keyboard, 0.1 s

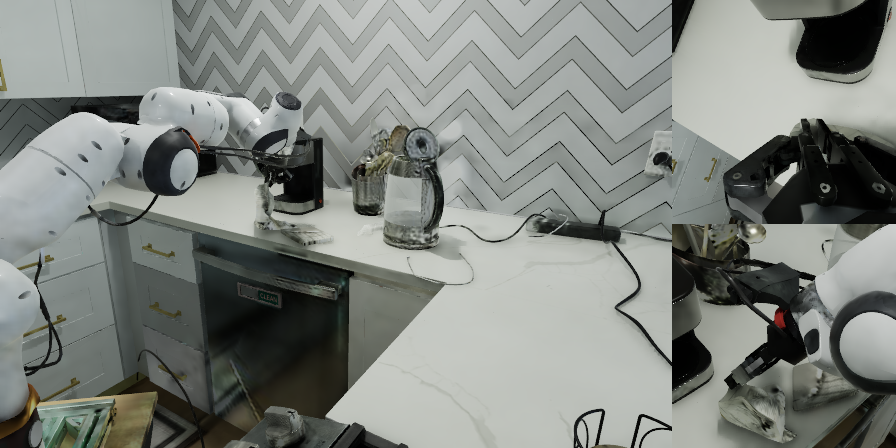R -207 296 1363, -26 73 63, 86 47 -19, 9. Camera 435, 0 30 95, 100 0 0

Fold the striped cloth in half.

> d13 f7 s6 i2 e1 j5 x9
